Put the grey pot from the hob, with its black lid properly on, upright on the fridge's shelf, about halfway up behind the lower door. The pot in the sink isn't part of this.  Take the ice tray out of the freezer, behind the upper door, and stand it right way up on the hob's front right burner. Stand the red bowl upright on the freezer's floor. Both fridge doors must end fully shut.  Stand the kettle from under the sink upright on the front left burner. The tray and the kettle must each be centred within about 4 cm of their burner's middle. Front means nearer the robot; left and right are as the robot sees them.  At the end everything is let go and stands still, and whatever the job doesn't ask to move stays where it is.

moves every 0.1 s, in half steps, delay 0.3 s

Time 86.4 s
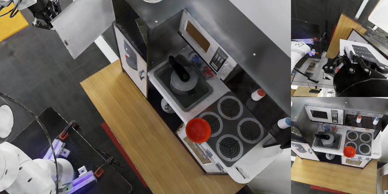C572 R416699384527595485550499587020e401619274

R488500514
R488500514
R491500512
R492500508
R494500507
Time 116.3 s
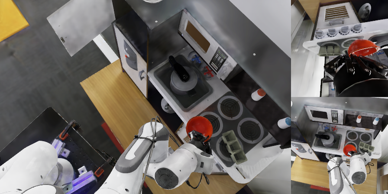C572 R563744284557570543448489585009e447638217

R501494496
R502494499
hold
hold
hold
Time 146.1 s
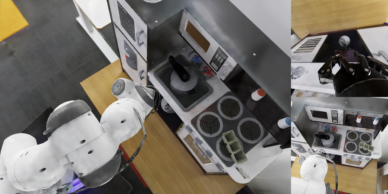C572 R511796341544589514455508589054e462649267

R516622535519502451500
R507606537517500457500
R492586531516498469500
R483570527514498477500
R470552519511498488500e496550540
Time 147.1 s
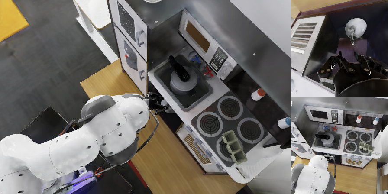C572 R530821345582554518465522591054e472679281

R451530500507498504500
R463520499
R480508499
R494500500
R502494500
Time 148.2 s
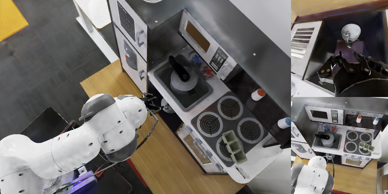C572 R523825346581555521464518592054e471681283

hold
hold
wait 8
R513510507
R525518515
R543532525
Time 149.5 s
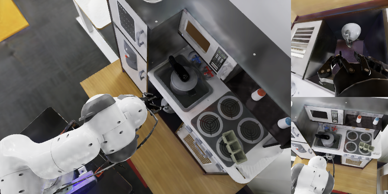C572 R523824346581554521464517592054e471681282

R559548536e494558532
R568564540e492578539
R572574543
R565576543
R559576542
R550572531e481588541
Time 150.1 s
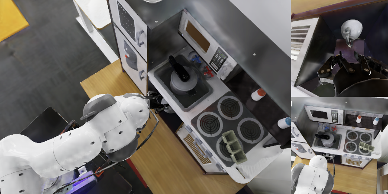C572 R531827350580555522464516592054e471685284

R542568523e477580542
R534560519
R528554520
R519542515
R514534510e483538525
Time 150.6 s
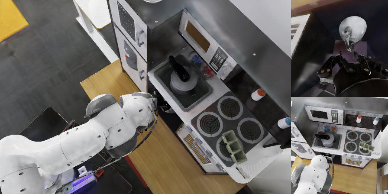C572 R540836355580555522463517592054e470697288

R509526506e484526523
R505518505
R502514507
R501514504
R501514504
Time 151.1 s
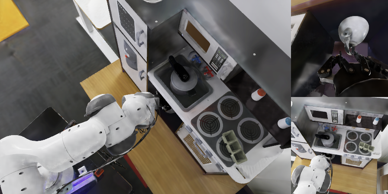C572 R542840356581555522463517591054e469702290

R500512502
R500508500
hold
hold
hold
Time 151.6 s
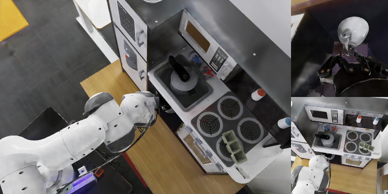C572 R542842357581555521463518591054e467704292

hold
hold
hold
hold
hold
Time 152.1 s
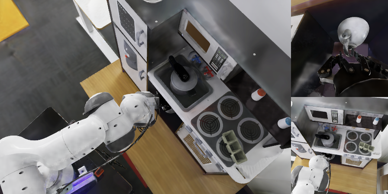C572 R543843357581555521464518592054e467705292

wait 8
R500496500498500501460
R500496500498500501460
R500496500498500501460
R500498500498500500460
R499500498498500500470
R499502498498500500480
R499502498498500500485
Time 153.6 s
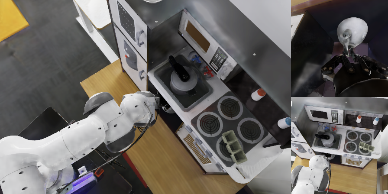C572 R543842357581555522464517592025e467704292

R499502498498500500485
R499502498498500500485
hold
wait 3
R497490497
R493478496
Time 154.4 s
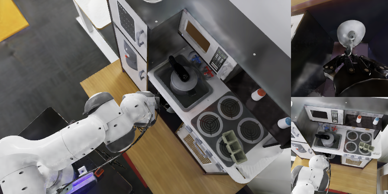C572 R543842357581555521464518592016e467704292

R477462486
R464446480
R455436476e493410511
R451430475e491404510
R460434479507502498490
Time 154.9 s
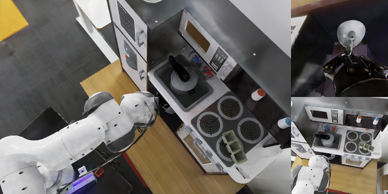C572 R540841355580556521463519591016e467701292

R471442484507502496490
R487454493507502496490
R500464500508502494490
R509472504510504494490
R515476508510504494490
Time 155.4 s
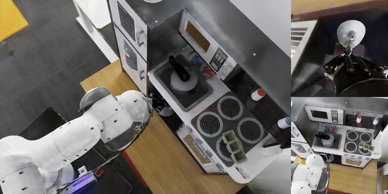C572 R531835351579558520462521590016e468690292

R516480510510504494490
R517480513510502494490
R513482514510502494490
R509488513507500496490
R503494511
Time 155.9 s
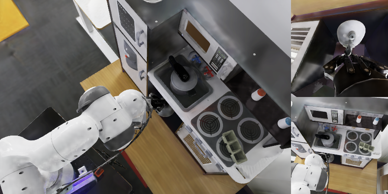C572 R530833349579557520463520591016e467687292

R500500506
hold
hold
hold
hold
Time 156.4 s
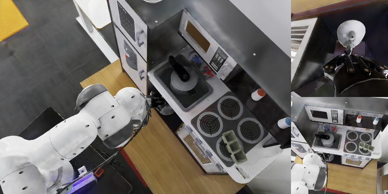C572 R532830351581555521464518592016e466686293

hold
hold
hold
R500504500
hold
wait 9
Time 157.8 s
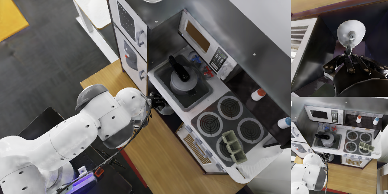C572 R532831351581555521464518591016e466686293

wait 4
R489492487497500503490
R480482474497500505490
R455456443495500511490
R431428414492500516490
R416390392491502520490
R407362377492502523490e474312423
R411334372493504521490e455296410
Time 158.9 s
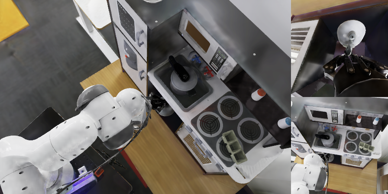C572 R529831348580557521464518592016e467683291

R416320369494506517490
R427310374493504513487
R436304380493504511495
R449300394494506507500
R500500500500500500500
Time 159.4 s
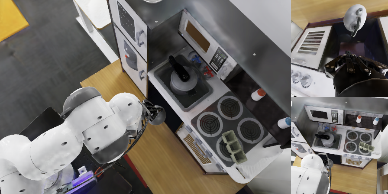C572 R518810331573566519462516591003e464659280

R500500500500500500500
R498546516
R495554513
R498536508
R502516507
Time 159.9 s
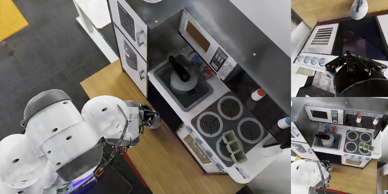C572 R515789321571568518462516591000e452638271

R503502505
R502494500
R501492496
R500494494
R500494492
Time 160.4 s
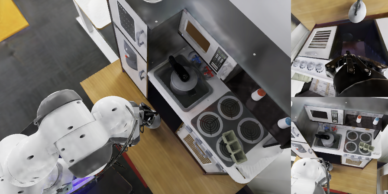C572 R514796323570569518461515591000e456643272

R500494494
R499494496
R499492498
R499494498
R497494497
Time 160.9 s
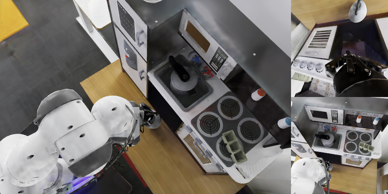C572 R515796323570569518461516591000e456643273

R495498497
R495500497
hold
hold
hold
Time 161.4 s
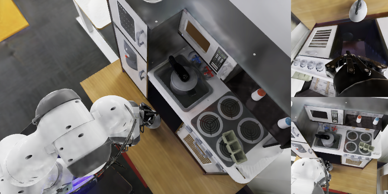C572 R515795322570569518461516591000e455643273

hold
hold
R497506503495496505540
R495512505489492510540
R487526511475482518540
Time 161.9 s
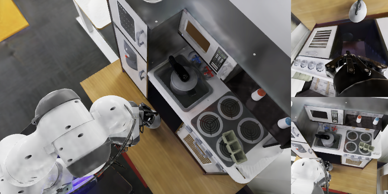C572 R514795322570569518462516591000e455642273

R485536517462472527537
R484546523455462532528
R483554527452456535518
R483562525454450536509
R482570522454446534500
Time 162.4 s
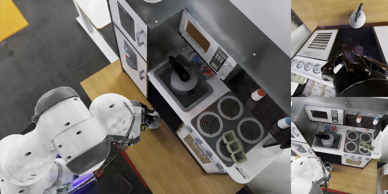C572 R511798322563576514455522586036e455643275

R483572518459442531500
R484572514462440529500
R482570512464436526500
R485566509467434525500e520554536
R484562504472432522500e523550522
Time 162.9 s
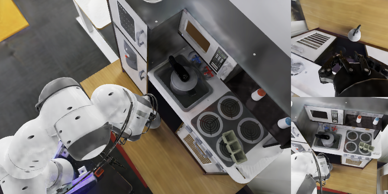C572 R507804324544590504429532562050e454647283

R485558500476430521500
R486556497481428520500
R487554495483426518500
R487552495487424517500
R485552494490424516500
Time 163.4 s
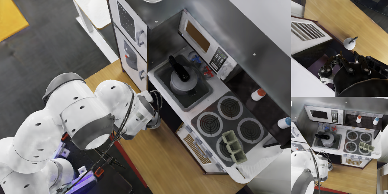C572 R503812325532595500408531525050e455653289

R487552495490424516500
R487552495490424516500
R487552495492422516500
R485552494492422515500
R484554492494418515500
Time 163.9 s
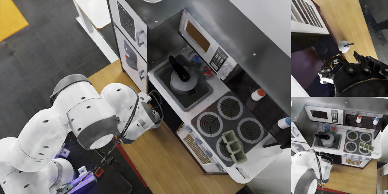C572 R499818322523597502404523481050e458657289

R481556493497416514500
R482560497499412512500
R484564500502410509500
R486568505505408505500
R488572505507408504500
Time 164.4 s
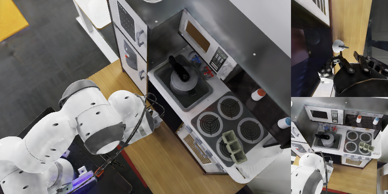C572 R497825319515599502423513438050e462662287

R492576506510408501500
R494578509514410502500
R496580509519410499500
R502582507519412497500
R502582509520416495500
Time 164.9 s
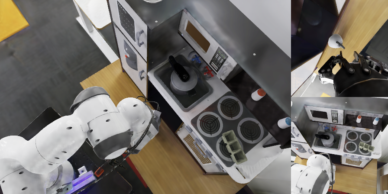C572 R493833317511599508466511407050e468671283

R501580511520420495500
R498572516518428494500
R495564519517436496500
R493550519515450500500
R494538517514462502500
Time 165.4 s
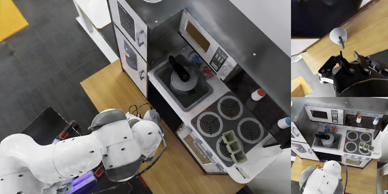C572 R493844315507598520517519403050e476684270

R494528515512474503500e508550469
R495520513510484502500
R493514511509490504500
R492512508507494504500
R492510508507494504500
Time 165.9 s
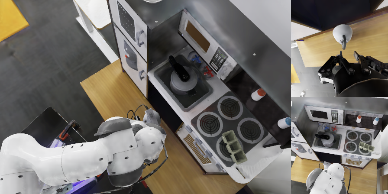C572 R493850317504597525540522411050e478693266

R491510510507496504500
R492510506507496504500
R495510503505498503500
R496506499
R500504500
